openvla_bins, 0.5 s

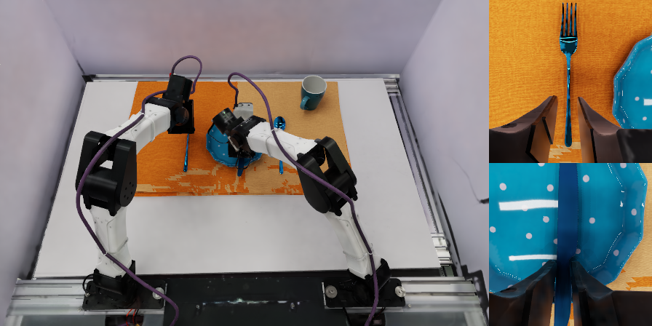R -9 -34 1102, 3 -5 100, 100 2 -3, 16. L -186 -106 1090, -2 -8 100, 100 0 2, 21. Camera 964, 1 -51 -86

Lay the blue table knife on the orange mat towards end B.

128 128 128 128 128 128 0 128 127 128 129 128 128 64
